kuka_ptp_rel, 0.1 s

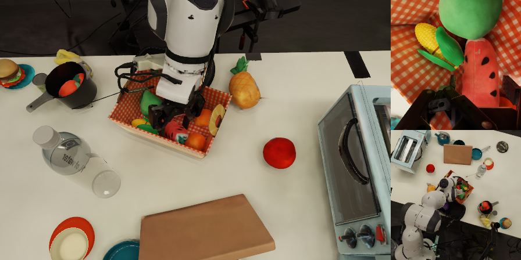R joints -18 34 -15 -128 -28 177 -7, 504 -315 41, 15 -29 -94, -9 95 -31, 67. Camera 806 -366 631, -42 16 -89, 38 92 -2

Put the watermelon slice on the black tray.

PTP_REL {A1 -0.06, A2 0.03, A3 0.03, A4 0.03, A5 -0.02, A6 0.01, A7 -0.02}
GRIP(68.2)
